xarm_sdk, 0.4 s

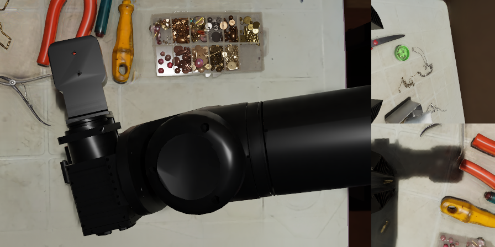R 266 23 16, 0 0 -100, 25 -97 0, 16. L 471 339 155, 79 -21 -58, -27 -96 -2, 94. Camera 311 -3 727, -1 -9 -100, 0 -100 9
right.set_servo_cartesian([266.5, 23.5, 16.5, 179.9, -0.2, 14.4])
right.set_gripper_position(145)
left.set_servo_cartesian([471.0, 338.5, 155.1, -178.3, -54.4, -16.8])
left.set_gripper_position(850)

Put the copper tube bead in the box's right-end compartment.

right.set_servo_cartesian([265.3, 23.8, 12.9, 180.4, -0.1, 14.9])
right.set_gripper_position(0)
